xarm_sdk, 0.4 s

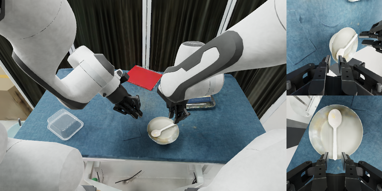R 308 -136 119, -10 4 -99, 87 48 -6, 28. L 303 23 143, -13 -61 -78, -13 -77 62, 18. Camera -129 4 686, 71 -1 -71, 1 -100 2
right.set_servo_cartesian([307.9, -136.3, 119.4, -176.3, -4.7, 118.6])
right.set_gripper_position(278)
left.set_servo_cartesian([303.1, 23.4, 143.4, 141.3, 1.4, -10.7])
left.set_gripper_position(184)

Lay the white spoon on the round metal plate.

right.set_servo_cartesian([307.4, -136.2, 142.0, -176.0, -4.6, 118.6])
right.set_gripper_position(277)
left.set_servo_cartesian([303.0, 23.3, 143.3, 141.3, 1.4, -10.7])
left.set_gripper_position(185)
